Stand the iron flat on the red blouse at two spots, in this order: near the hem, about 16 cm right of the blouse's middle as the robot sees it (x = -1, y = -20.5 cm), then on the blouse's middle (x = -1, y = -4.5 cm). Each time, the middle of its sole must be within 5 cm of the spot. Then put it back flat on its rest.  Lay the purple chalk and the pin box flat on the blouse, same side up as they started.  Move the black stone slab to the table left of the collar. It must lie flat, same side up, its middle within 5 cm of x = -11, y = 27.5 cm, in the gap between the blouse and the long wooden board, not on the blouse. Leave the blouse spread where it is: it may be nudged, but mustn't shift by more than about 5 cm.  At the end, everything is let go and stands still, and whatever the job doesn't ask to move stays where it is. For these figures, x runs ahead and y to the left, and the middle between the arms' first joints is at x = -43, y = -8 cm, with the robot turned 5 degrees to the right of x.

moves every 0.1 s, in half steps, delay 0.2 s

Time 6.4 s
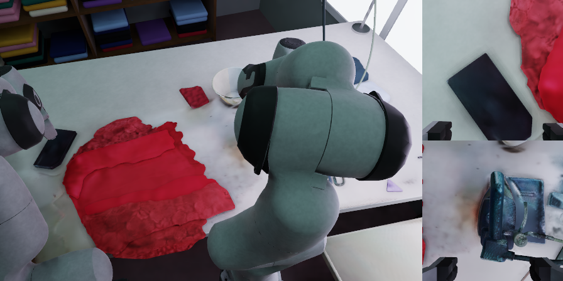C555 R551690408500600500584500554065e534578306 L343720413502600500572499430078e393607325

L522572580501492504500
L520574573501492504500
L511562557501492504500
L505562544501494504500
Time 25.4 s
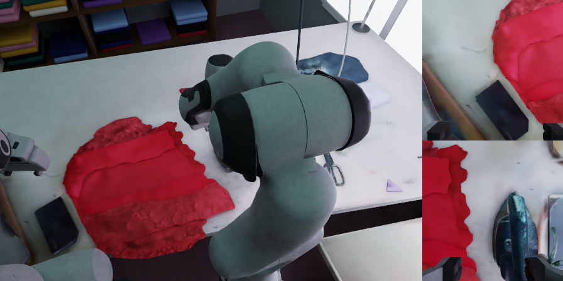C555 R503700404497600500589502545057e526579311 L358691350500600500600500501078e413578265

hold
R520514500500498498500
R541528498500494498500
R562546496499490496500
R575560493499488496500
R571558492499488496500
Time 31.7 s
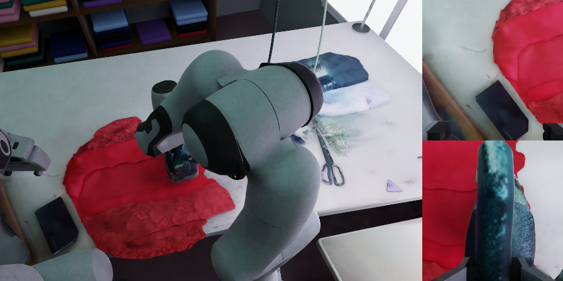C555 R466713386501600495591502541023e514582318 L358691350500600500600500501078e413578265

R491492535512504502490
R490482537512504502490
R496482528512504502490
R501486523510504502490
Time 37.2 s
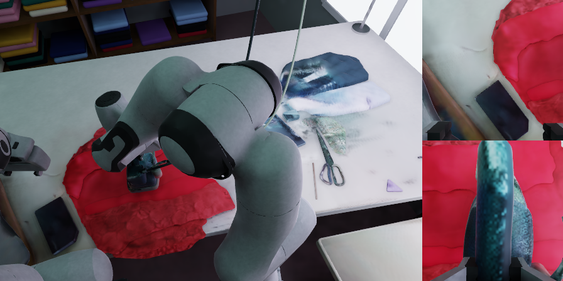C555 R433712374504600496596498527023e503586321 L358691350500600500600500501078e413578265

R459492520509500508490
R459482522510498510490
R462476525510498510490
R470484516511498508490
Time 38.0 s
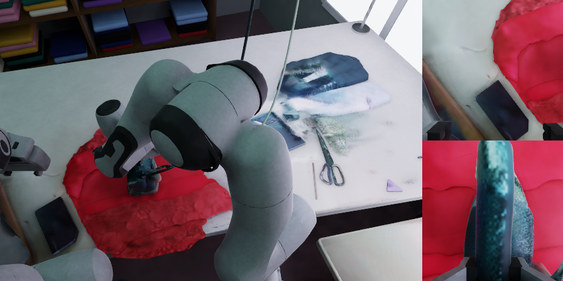C555 R431719374503600496596498527023e499589325 L358691350500600500600500501078e413578265

R492500500509500508490
R495504497509500506490
R497504495507500506490
R495504495507500506530
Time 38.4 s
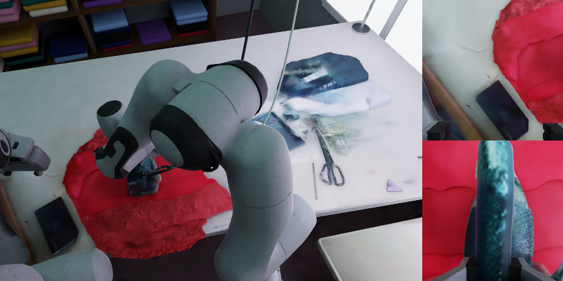C555 R432720374502600497596499527023e499589325 L358691350500600500600500501078e413578265

R495504495505500505530
R495504495505500503529
R493502494505498503508
R493502496
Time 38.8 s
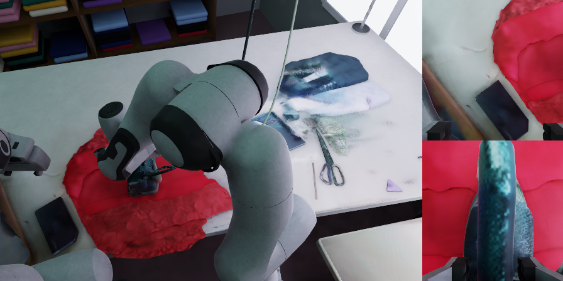C555 R432720374502600498596499527054e500589325 L358691350500600500600500501078e413578265

R493500496
R493502494
R497500495
hold
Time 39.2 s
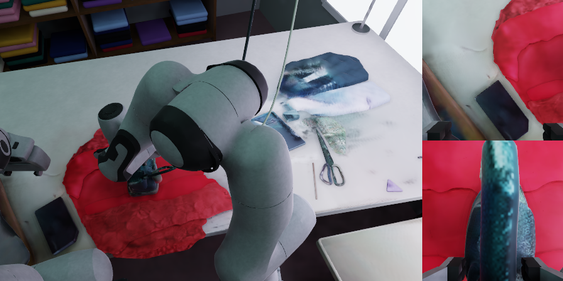C555 R431720374501600500596499528050e499589324 L358691350500600500600500501078e413578265

hold
hold
hold
hold
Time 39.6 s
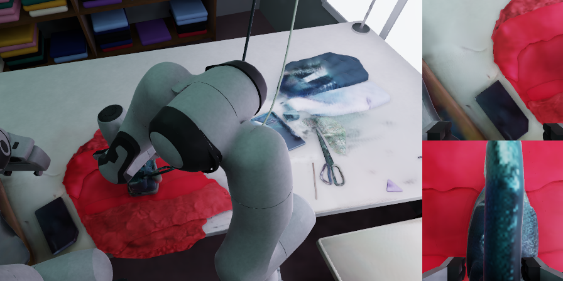C555 R431720374500600500596500528050e499589324 L358691350500600500600500501078e413578265

hold
R500498500500500500460
R500498500500500500460
R500498500498500500464
R495500497498500500477
R495500497498500500477
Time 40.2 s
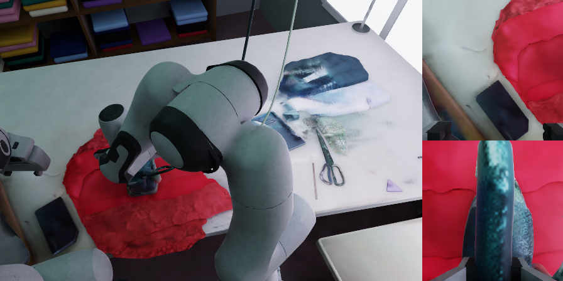C555 R432720374500600501596500528023e499589324 L358691350500600500600500501078e413578265

R495500497498500500477
R485484505
R475468513
R472438517
R470410518
R489382524
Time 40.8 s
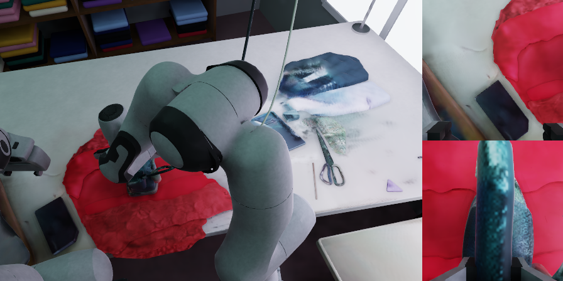C555 R431720374501600500596499528023e500589324 L358691350500600500600500501078e413578265

R512358533
R544366544503500507490
R571384549505500507490
R590408551505502507490
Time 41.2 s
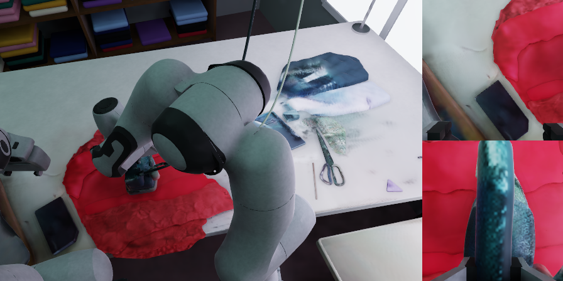C555 R432713375503600498596498527023e502587322 L358691350500600500600500501078e413578265

R574428536505500505490
R575438534
R573438533505500505490
R578436539505500507490
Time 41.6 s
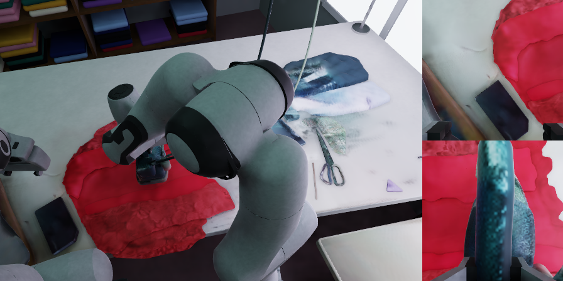C555 R444709381503600498597498526023e508584319 L358691350500600500600500501078e413578265

R560434537507500507490
R565432540507500507490
R569432543508500510490
R578434547508500510490
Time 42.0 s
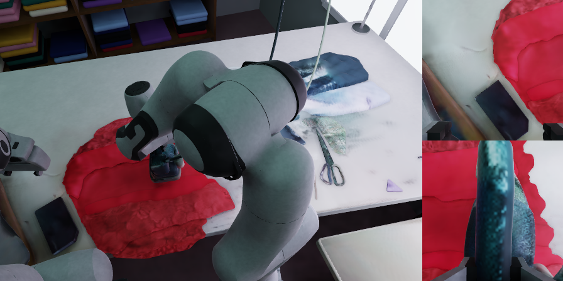C555 R455709384504600496597497525023e511583318 L358691350500600500600500501078e413578265

R561434539508500510490
R567436542510500510490
R569436543510500510490
R576438546510500510490
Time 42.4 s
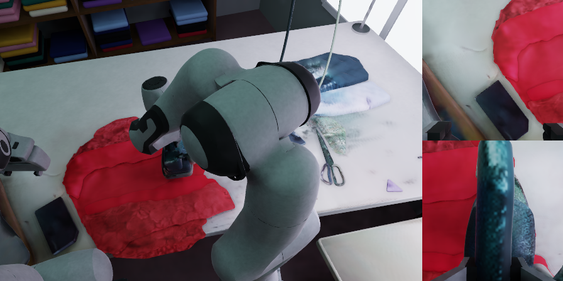C555 R466709388504600495597497524023e515582317 L358691350500600500600500501078e413578265

R561438543511500508490
R566438544511500508490
R570438547511500508490
R577438551511498508490
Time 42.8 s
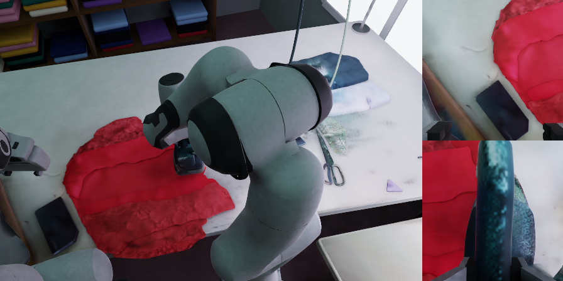C555 R476709392504600495597497523023e518581316 L358691350500600500600500501078e413578265

R562438545511498508490
R568438547512498509490
R572438548512500509490
R579438551512500509490
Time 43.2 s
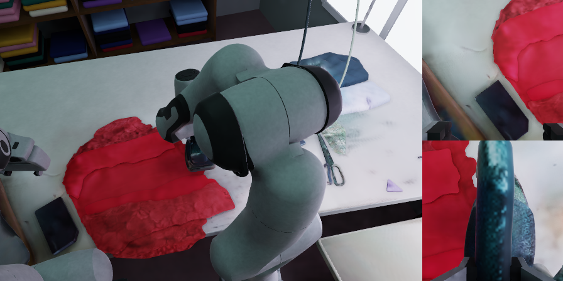C555 R487709396504600495597498523023e520581316 L358691350500600500600500501078e413578265

R564438546511500508490
R568438547511500506490
R571440549511498506490
R581440553511498506490
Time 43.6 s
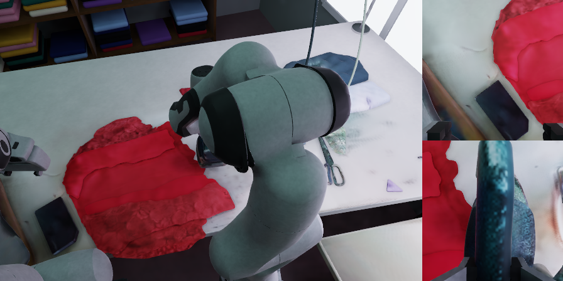C555 R498709399503600495598498521023e522581317 L358691350500600500600500501078e413578265

R565440550513498507490
R571440553513500507490
R574440558513500507490
R581440564511500506490
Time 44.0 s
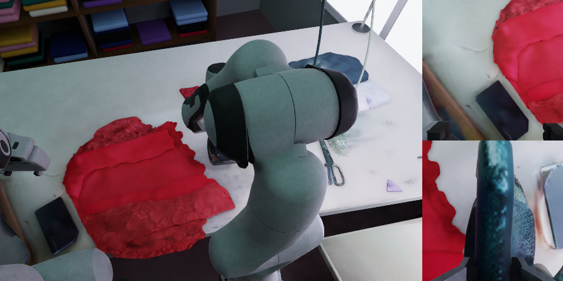C555 R509709402503600495598499521023e524581317 L358691350500600500600500501078e413578265

R565440560511500506490
R570442566511500504490
R574446566511500504490
R584448570509498504490
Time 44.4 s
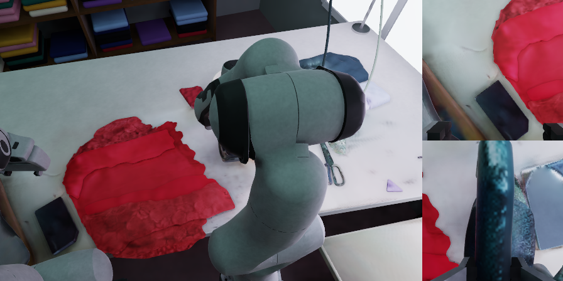C555 R519708405502600496598499520023e526581318 L358691350500600500600500501078e413578265

R569448563509498506490
R574448566509500506490
R578448567509500506490
R587446571507500504490
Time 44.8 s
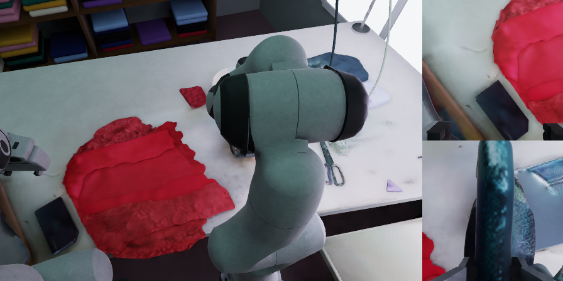C555 R530708409502600496598499520023e528582321 L358691350500600500600500501078e413578265

R573446564507500504490
R578450565507500504490
R580452566507500504490
R566452558507500504490
